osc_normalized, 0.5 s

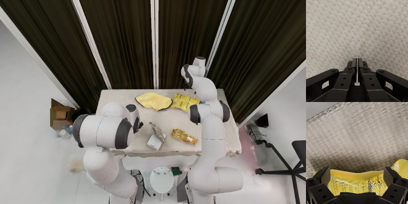R 738 -270 83, -19 10 -98, -44 -90 0, 80. L 386 187 45, 0 0 -100, 46 -89 0, 2. Camera -115 26 1169, 56 2 -82, 1 -100 -2

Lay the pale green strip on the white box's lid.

[0.000, 0.000, 0.000, 0.000, 0.000, 0.000, -0.87, -0.267, -0.415, 0.336, -0.005, 0.003, 0.054, 1.00]
